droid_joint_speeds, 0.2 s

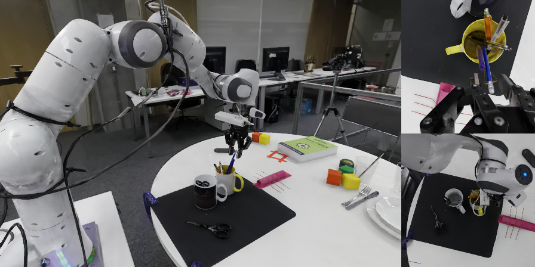R joints 7 39 3 -87 -2 114 -6, 646 104 145, -21 -4 -98, -27 96 2, 36. Camera 125 -579 576, 44 82 -37, 88 -48 -3

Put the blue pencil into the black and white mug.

[0.00, 0.00, 0.00, 0.00, 0.00, 0.00, 0.00, 1.00]
